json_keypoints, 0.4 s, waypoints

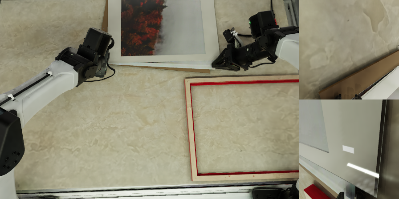R 448 -235 17, 3 64 -77, -4 -77 -64, 15. L 490 167 22, 53 -1 -85, 82 -26 52, 15. Camera 141 9 758, 25 -1 -97, -4 -100 0
{"right": {"points": [444.9, -312.1, 109.1, 449.2, -221.9, 28.2, 447.6, -248.9, 5.7]}, "left": {"points": [426.1, 167.8, 123.8, 504.1, 162.2, 31.1, 475.7, 171.2, 13.2]}}

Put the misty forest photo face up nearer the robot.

{"right": {"points": [445.2, -299.9, 113.0, 448.0, -210.9, 30.8, 446.4, -237.2, 9.3]}, "left": {"points": [426.1, 169.2, 123.7, 504.6, 163.7, 31.3, 475.2, 172.8, 12.8]}}
